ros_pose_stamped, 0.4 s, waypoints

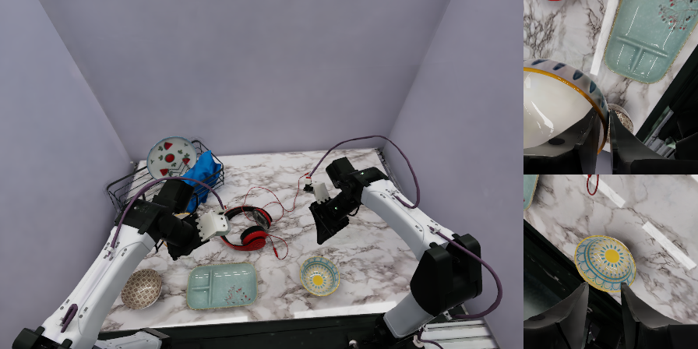R 260 -163 166, 4 46 -88, 57 -74 -36, 34. L 220 214 214, 22 -27 -94, -94 -31 -13, 8. Camera -119 30 881, 66 -3 -75, -6 -100 -2
right_pose: {position: {x: 0.2602, y: -0.1628, z: 0.1658}, orientation: {x: -0.927, y: -0.286, z: -0.092, w: 0.222}}
right_gripper: {position: 0.0338}
left_pose: {position: {x: 0.2200, y: 0.2135, z: 0.2140}, orientation: {x: 0.791, y: -0.586, z: 0.172, w: 0.044}}
left_gripper: {position: 0.0077}

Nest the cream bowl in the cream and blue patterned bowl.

right_pose: {position: {x: 0.3018, y: -0.0693, z: 0.2033}, orientation: {x: -0.807, y: -0.540, z: -0.129, w: 0.201}}
right_gripper: {position: 0.0340}
left_pose: {position: {x: 0.1967, y: 0.0501, z: 0.1706}, orientation: {x: 0.662, y: -0.723, z: 0.188, w: 0.061}}
left_gripper: {position: 0.0000}
